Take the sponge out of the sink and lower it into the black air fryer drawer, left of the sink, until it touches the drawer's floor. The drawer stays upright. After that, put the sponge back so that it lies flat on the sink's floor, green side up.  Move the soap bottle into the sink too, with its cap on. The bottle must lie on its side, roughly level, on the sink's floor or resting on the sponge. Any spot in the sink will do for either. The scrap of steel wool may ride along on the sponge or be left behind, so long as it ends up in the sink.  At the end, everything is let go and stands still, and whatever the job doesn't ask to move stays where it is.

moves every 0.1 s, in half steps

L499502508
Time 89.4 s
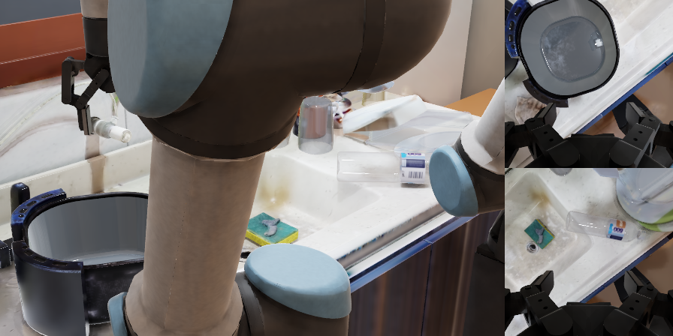C524 R563582582498600502600502504085 L452585477501600498600499503085

L497508529500496502500
L496518561501490504500
L497532604501484506500
L499548646503478508500
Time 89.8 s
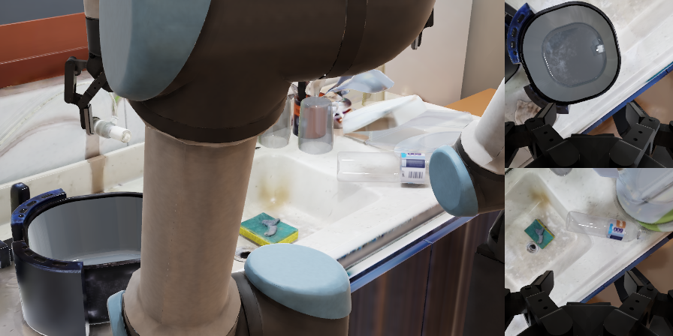C524 R563582582498600502600502504085 L452586481500600498600500505085

L506568687504472510500
L520588722506468511500
L539610749508462513500
L536592699506470509500
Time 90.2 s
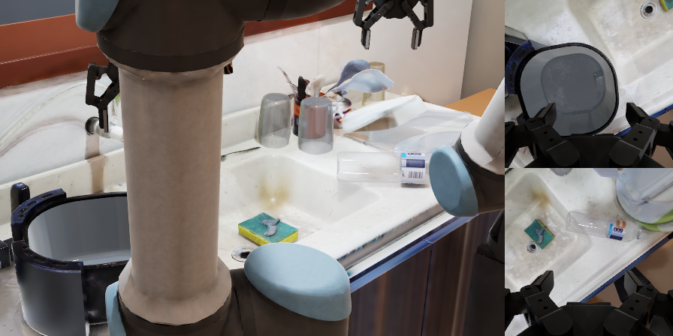C524 R563582582498600502600502504085 L454596508495600500598504519085

L556610710508468511500
L576630719510464511500
L567608674510472509500
L589632688511468508500
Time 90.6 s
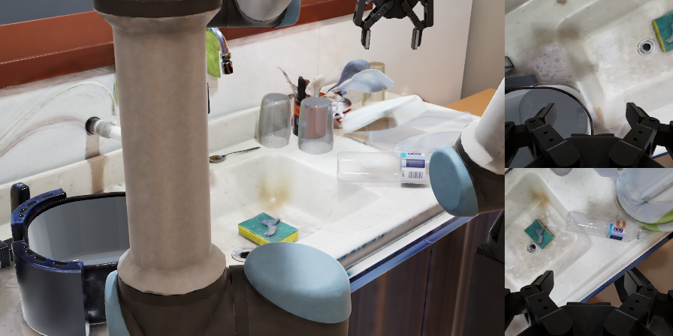C524 R563582582498600502600502504085 L461609533491600503594507532085

L613654694513464508500
L594628653511472506500
L617650661513468506500
L635668656515466504500
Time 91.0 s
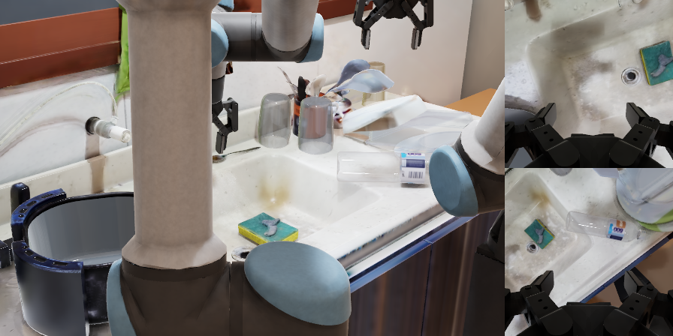C524 R563582582498600502600502504085 L473626553488599507589508545085

L611638622513472504500
L629654621514470502500
L637664609514470502500
L649676603516468501500
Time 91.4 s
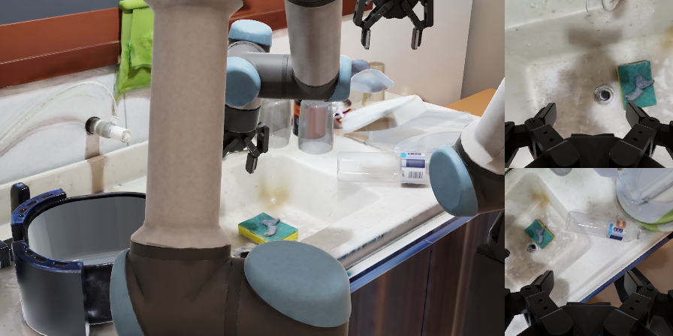C524 R563582582498600502600502504085 L488644569485598511583506556085

L650678589516468499500
L639664573516470499500
L618638552514476500500
L587604535510482500500
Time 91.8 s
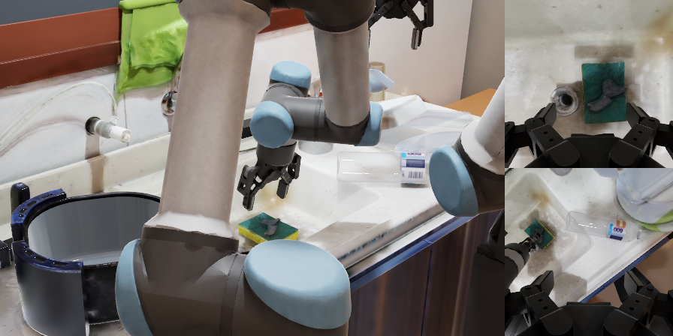C524 R563582582498600502600502504085 L505663579484597516575502566085

L556568519506488499500
L532540509502494500500
L517522503
L508512501
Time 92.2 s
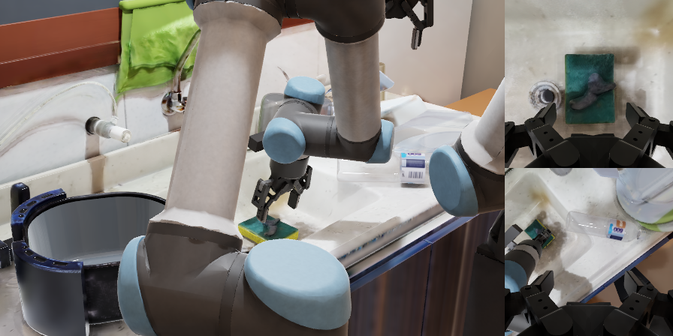C524 R563582582498600502600502504085 L510669580484597517573500569085

L504508499
L502506498
L500504498
hold
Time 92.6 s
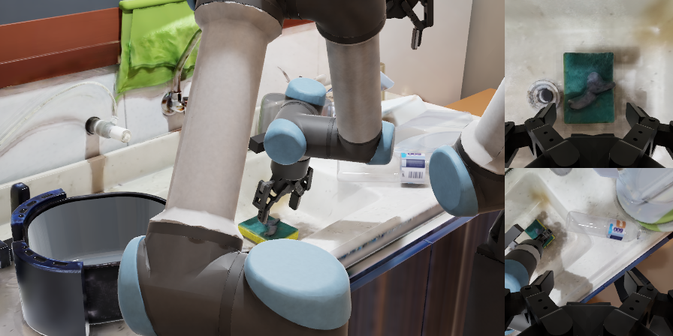C524 R563582582498600502600502504085 L510670580484597517573500569085

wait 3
L494510501
L490518504500498500500
L487528506
L484534511
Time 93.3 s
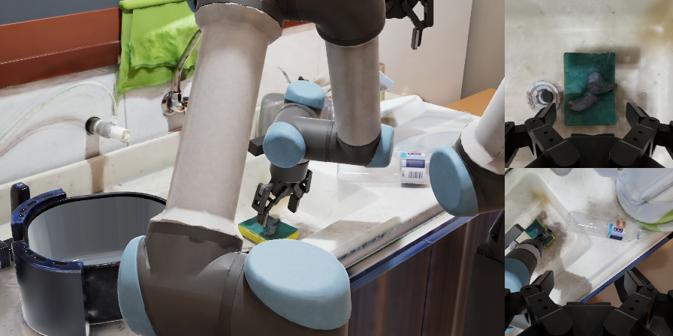C524 R563582582498600502600502504085 L510672581483597517572500569085

L482538513
L482538515
L484536515
L486534514
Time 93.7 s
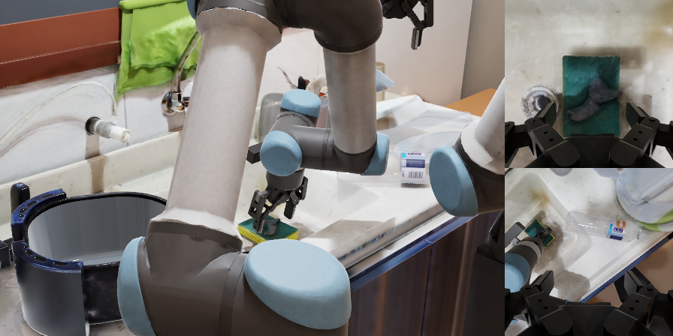C524 R563582582498600502600502504085 L508676582483597517572500569085

L488528512
L488526512
L488522512
L490520512
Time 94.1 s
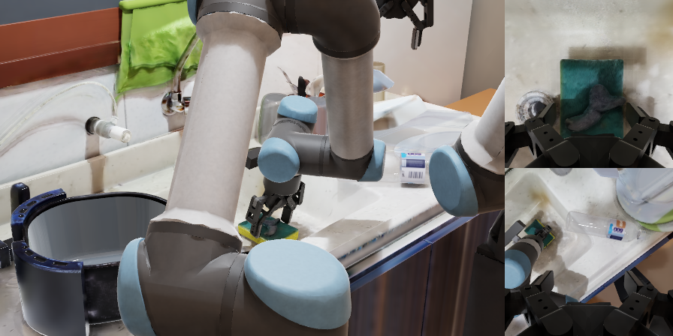C524 R563582582498600502600502504085 L506680583483597517572501570085

L491518510
L493516507
L495512507
L497508505
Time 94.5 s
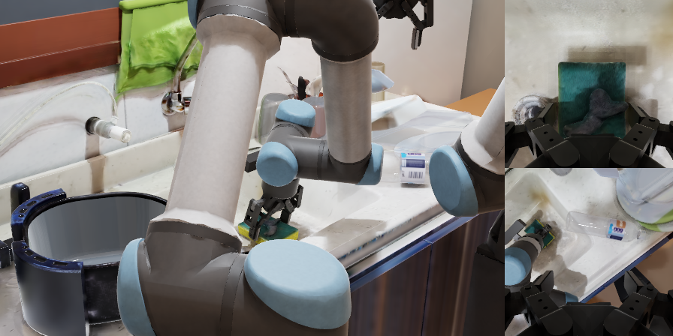C524 R563582582498600502600502504085 L506682584483597517572501570085

L499502504502500500460
L498500502502500500460
L498498502502500500460
L498496500
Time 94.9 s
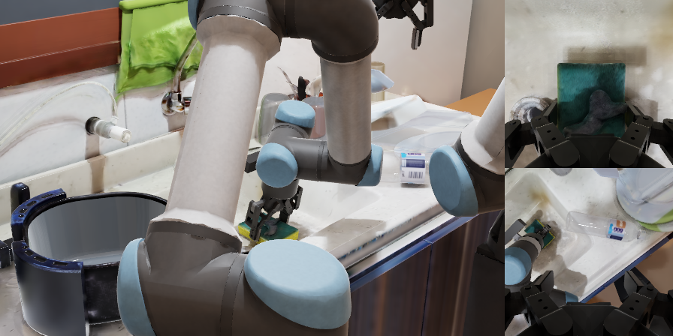C524 R563582582498600502600502504085 L506682585483597517572500570071

L498496498500500500460
L500494498500500500460
L498482498500500500460
L498470498500500500460
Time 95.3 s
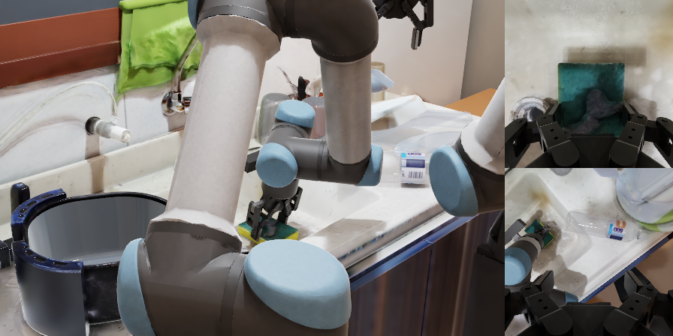C524 R563582582498600502600502504085 L506682585483597518572500569067

L498462500
L498468500
L498474500
L498482500
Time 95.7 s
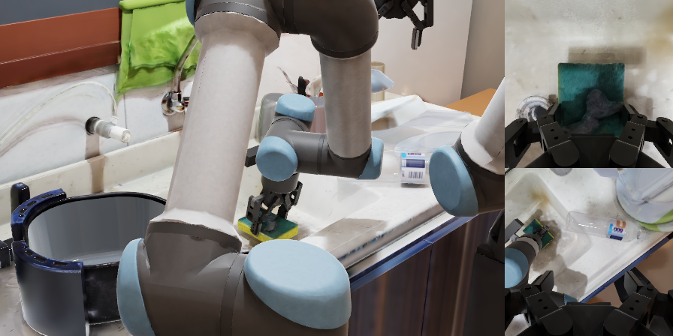C524 R563582582498600502600502504085 L506679584483597517572500569067

L498488500
L500492500
L500492500
L500494500
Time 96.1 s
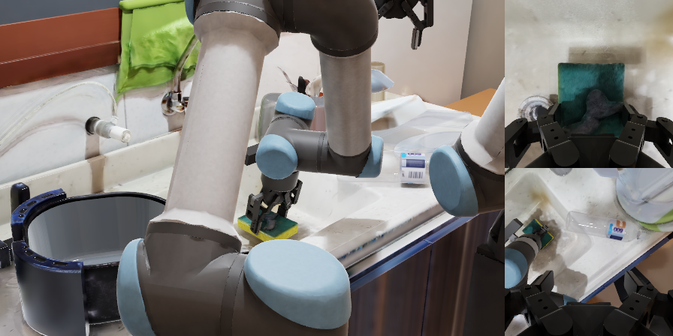C524 R563582582498600502600502504085 L505678585483597518572500569067

L500496500
hold
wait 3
L491492497
L472466490
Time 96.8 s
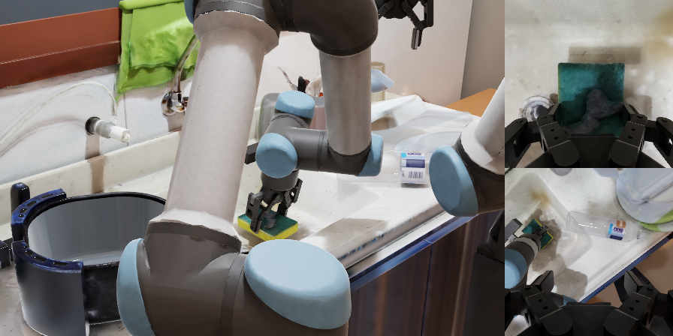C524 R563582582498600502600502504085 L505677584483597518572500569067

L442428479
L406382461
L370336436498500498490
L336300403
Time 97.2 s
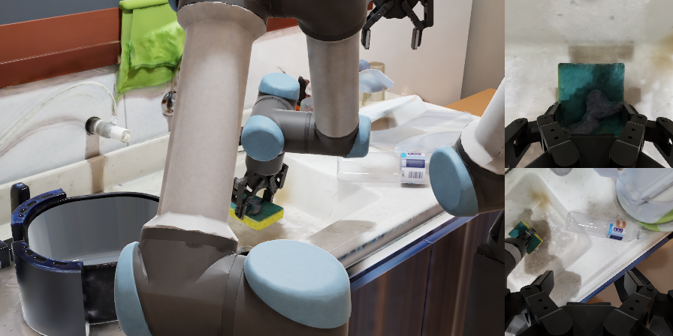C524 R563582582498600502600502504085 L495665580483597517572500570067

L367336416
L350320387
L340308352
L372346375
